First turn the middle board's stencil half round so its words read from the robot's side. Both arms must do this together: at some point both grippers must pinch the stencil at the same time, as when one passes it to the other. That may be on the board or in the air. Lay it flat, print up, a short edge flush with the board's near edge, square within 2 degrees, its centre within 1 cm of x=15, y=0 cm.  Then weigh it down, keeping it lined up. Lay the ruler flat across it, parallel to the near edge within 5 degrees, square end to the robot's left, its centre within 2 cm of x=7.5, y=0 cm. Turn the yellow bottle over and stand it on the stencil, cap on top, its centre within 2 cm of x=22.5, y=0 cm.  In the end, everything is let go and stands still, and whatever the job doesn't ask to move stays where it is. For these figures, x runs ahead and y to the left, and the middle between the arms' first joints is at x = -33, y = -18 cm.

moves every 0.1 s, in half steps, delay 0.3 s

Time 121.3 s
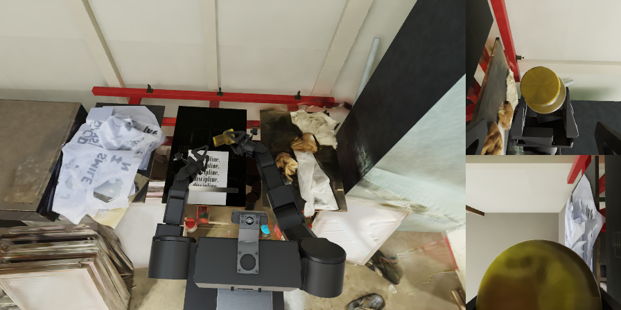C560 R498767428412500548500600501066e571767333 L477768408556500583501400499085e433781294

R501506496
hold
hold
hold
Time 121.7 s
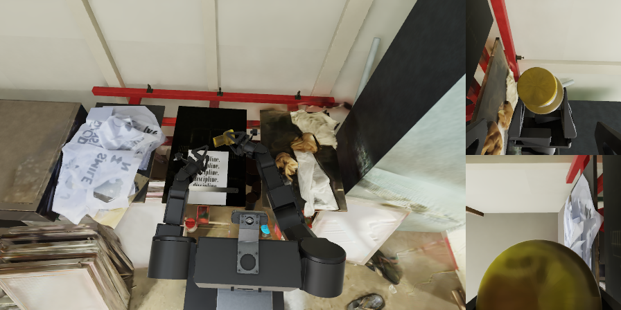C560 R498768427412500548500600500066e571768333 L477768408556500583501400499085e433781294

hold
L518502519
L535506540
L549502550
L548496546
L537502533
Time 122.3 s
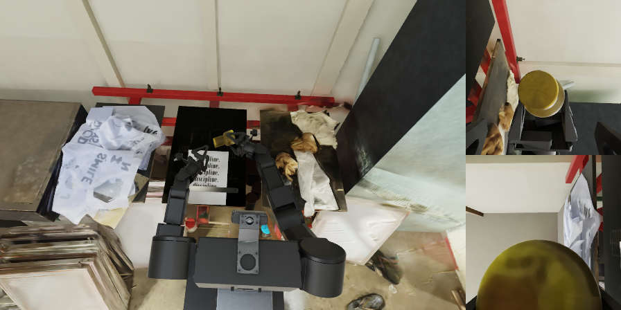C560 R498768427412500548500600500066e571768333 L478770411554501584501400500085e435781296

L530506527
L527502524
L525496521
L520496518
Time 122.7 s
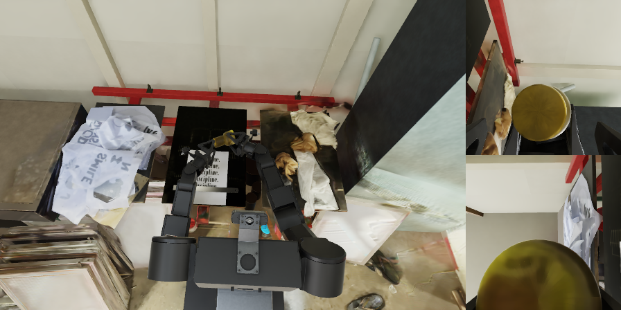C560 R498768427412500548500600500066e571768333 L485770418554500584500400500085e440781303

L519496513
L519496513
L519494513
L519492515
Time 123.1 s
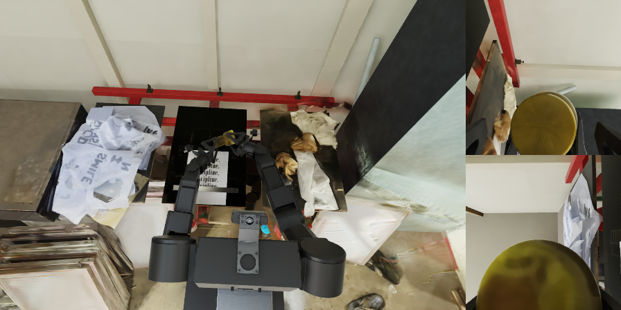C560 R498768427412500548500600500066e571768333 L487770421555500584500400500085e442781307

L516494510
L511494505
L510494503
L510494503
